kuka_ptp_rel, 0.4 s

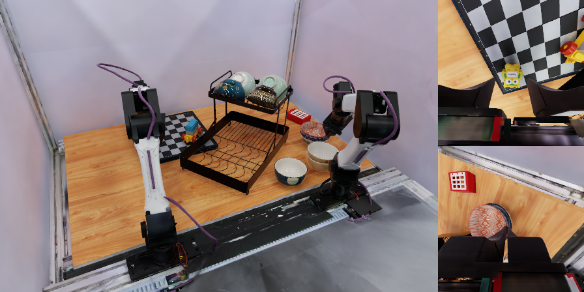R joints -30 60 32 -21 8 39, 237 -446 84, 48 -45 -75, -86 -39 -32, 4. L joints -9 125 104 -43 5 9, 491 219 69, 41 -15 -90, -33 -94 1, 78. Camera -548 381 775, 74 -33 -58, -40 -92 0

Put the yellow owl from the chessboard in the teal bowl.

R: PTP_REL {A1 -0.03, A2 0.48, A3 -1.12, A4 1.63, A5 -0.01, A6 -0.03}
R: GRIP(0.0)
L: PTP_REL {A1 -0.03, A2 0.86, A3 -1.31, A4 2.10, A5 -0.01, A6 -0.02}
L: GRIP(78.5)
